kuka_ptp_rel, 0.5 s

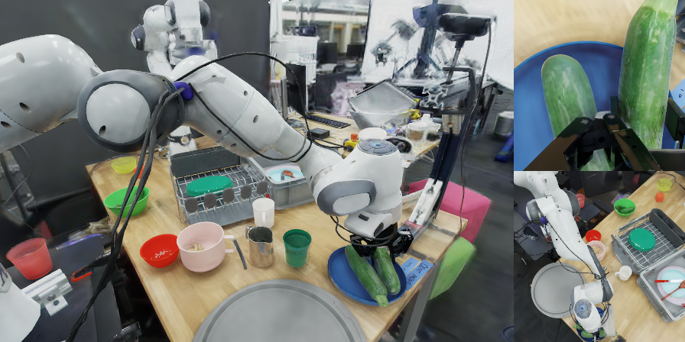R joints -16 70 -8 -62 19 145 100, 766 -290 33, 27 -3 -96, 70 -68 22, 45. Camera 241 -523 534, 50 75 -43, 82 -58 -5

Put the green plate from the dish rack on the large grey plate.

PTP_REL {A1 1.34, A2 -12.04, A3 -1.77, A4 -7.67, A5 -0.30, A6 -4.55, A7 0.24}
GRIP(44.6)
